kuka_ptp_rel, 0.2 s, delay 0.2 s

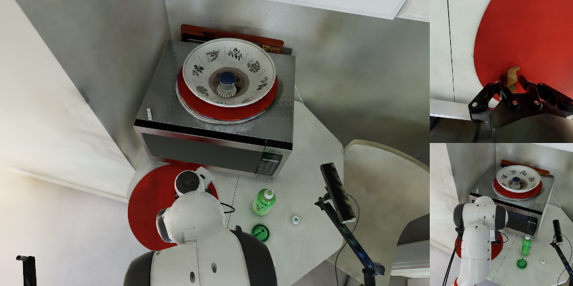R joints 2 37 -1 -127 -12 175 15, 573 27 18, 18 -1 -98, 5 100 0, 46. Camera 252 -11 1028, 49 -7 -87, -13 -99 0

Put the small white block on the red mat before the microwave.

PTP_REL {A1 -0.29, A2 -6.03, A3 1.49, A4 -1.24, A5 0.48, A6 -3.50, A7 -0.71}
GRIP(46.0)
